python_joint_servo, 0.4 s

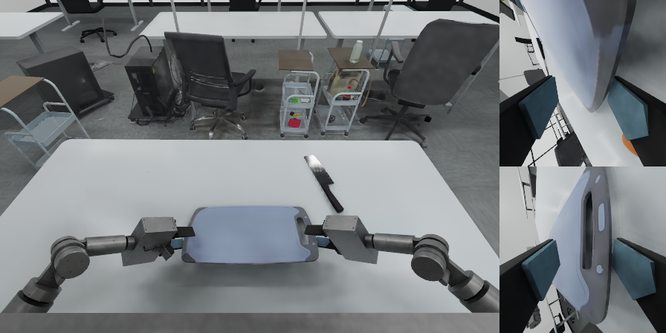R joints 108 -72 49 97 46 -49 -122, 403 -190 76, 39 69 -60, -20 -57 -79, 55. L joints -84 -81 117 -117 -33 62 129, 398 193 75, 39 -69 -61, -21 57 -79, 53. Torso joints 18. Base. Camera 71 0 728, 69 0 -73, 0 -100 0
right.servo_j([1.885, -1.249, 0.863, 1.687, 0.810, -0.852, -2.130])
right.gripper.move(0.055)
left.servo_j([-1.461, -1.418, 2.046, -2.038, -0.569, 1.077, 2.259])
left.gripper.move(0.053)
torso.move(0.018)
base.move(0.000, 0.000, 0.000)

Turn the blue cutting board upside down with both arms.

right.servo_j([1.837, -1.228, 0.945, 1.609, 1.098, -0.704, -2.279])
right.gripper.move(0.053)
left.servo_j([-1.424, -1.357, 1.953, -1.950, -0.896, 0.888, 2.354])
